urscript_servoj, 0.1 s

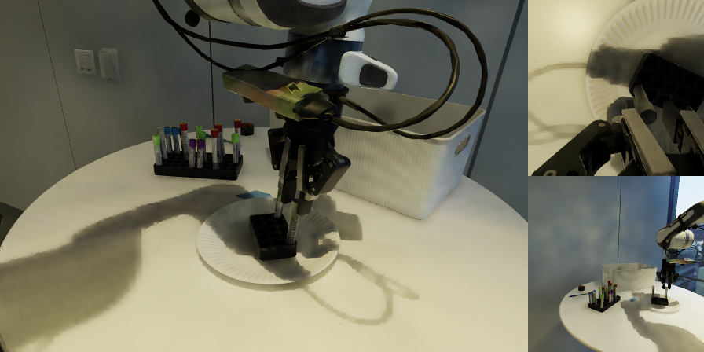R joints -12 -17 -19 -135 -4 116 2, 369 -233 95, -5 7 -100, 51 86 4, 30. Camera -57 -355 346, 83 34 -44, 39 -92 3
servoj([-0.2171, -0.2943, -0.3383, -2.3566, -0.0756, 2.0160, 0.0279])
rq_move(166)

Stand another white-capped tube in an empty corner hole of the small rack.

servoj([-0.2073, -0.3201, -0.3189, -2.3139, -0.0763, 1.9514, 0.0555])
rq_move(168)
